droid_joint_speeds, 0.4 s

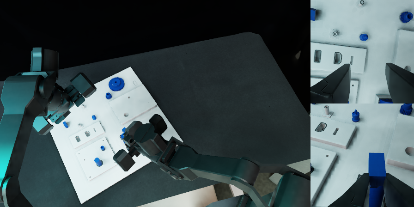R joints 44 92 38 19 8 5, 317 26 86, 68 48 -55, 58 -82 1, 9. L joints -11 102 98 -66 1 -40, 397 169 188, 33 -8 -94, 44 -87 23, 28. Camera 20 -1 807, 47 -10 -88, -23 -97 -2

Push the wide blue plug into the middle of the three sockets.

[0.00, 0.00, 0.00, 0.00, 0.00, 0.00, 1.00, -0.55, 0.54, 0.39, -0.45, 0.01, -0.73, 0.67]
